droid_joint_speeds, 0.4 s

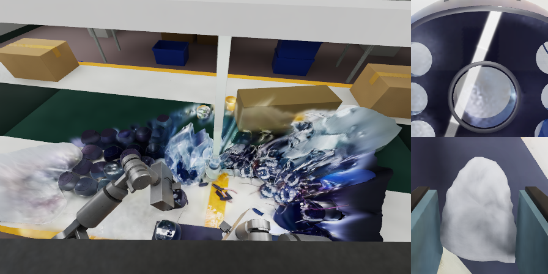R joints 115 -95 7 98 19 -97 -140, 221 -81 89, 11 14 -98, 74 -67 -2, 30. L joints -101 -100 138 -98 -11 96 27, 368 125 113, 6 -32 -95, -98 -19 0, 77. Torso joints 65. Base. Camera 73 0 808, 66 1 -75, 1 -100 0

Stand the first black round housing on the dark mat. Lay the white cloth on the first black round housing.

[0.09, 0.11, -0.06, 0.08, 0.14, 0.10, -0.30, 0.70, 0.11, -0.13, 0.66, 0.04, 0.00, -0.01, 0.01, 0.13, 0.000, 0.000, 0.000, 0.000]
